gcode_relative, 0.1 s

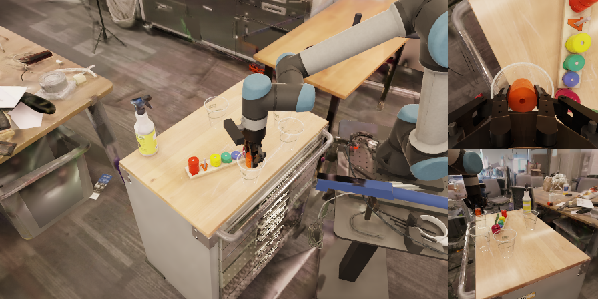R 494 256 115, 0 -1 -100, 65 -76 0, 34. Camera 356 1050 964, 20 -68 -71, -96 -28 0

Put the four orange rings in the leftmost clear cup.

G91 G1 X0.0 Y0.0 Z0.0 A0.0 B0.0 C0.0 S48.1
